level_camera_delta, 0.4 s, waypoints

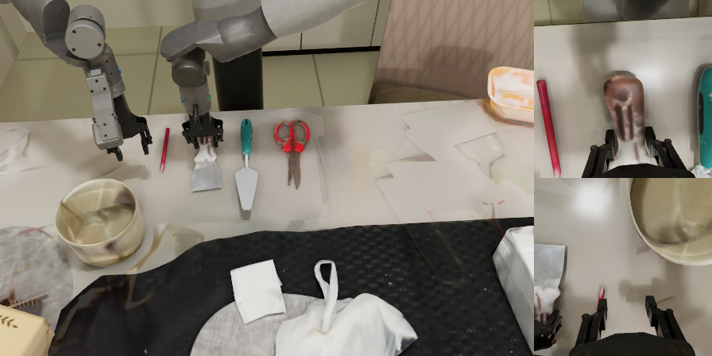R -281 664 612, 8 99 -13, -96 4 -27, 46. L -151 748 714, -1 99 17, 100 -1 8, 37. Camera 771, -1 78 63, 100 1 0

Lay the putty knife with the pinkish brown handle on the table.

R500500500500500500501 L499505501501499500463
